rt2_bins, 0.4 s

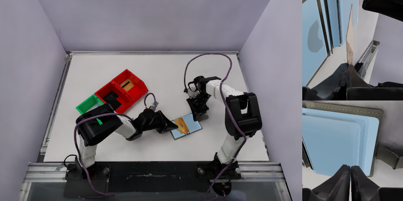R 262 -222 38, -8 18 -98, 36 -91 -20, 0. L 211 -112 54, 34 -86 -39, 16 -35 92, 1. Camera -166 12 948, 51 0 -86, 0 -100 0

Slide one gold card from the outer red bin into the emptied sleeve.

0 128 128 122 128 128 128 255 130 123 125 128 127 128 255
